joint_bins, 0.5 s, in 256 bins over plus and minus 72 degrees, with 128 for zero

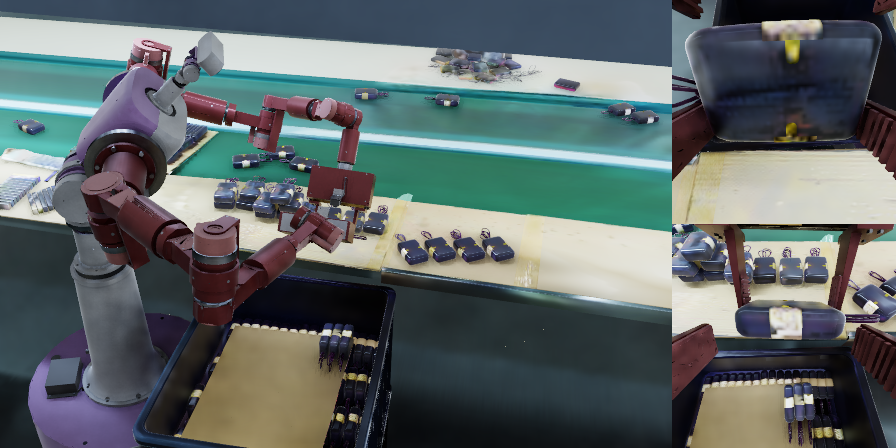R joints 53 34 -16 -113 109 32 -24, 442 -168 150, 26 71 -65, 93 -36 -1, 92. L joints -29 97 -26 -64 -93 79 48, 467 -114 115, -26 -60 -76, -92 38 2, 87. Camera 266 -1612 1173, 11 82 -56, 99 -14 0

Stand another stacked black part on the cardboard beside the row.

125 134 128 133 126 125 131 255 128 128 128 128 128 128 128 126
